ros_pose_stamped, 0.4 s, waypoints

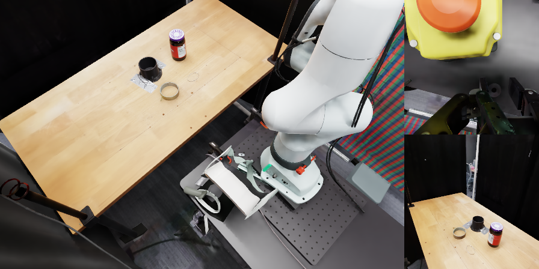R 96 -248 9, -5 16 -99, 94 35 1, 32. Camera -88 427 913, 36 -29 -89, -64 -77 -1
pose: {position: {x: 0.0961, y: -0.2482, z: 0.0093}, orientation: {x: -0.567, y: -0.819, z: -0.052, w: 0.068}}
gripper: {position: 0.0322}

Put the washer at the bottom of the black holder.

pose: {position: {x: 0.0959, y: -0.2537, z: -0.0019}, orientation: {x: -0.567, y: -0.819, z: -0.050, w: 0.073}}
gripper: {position: 0.0323}
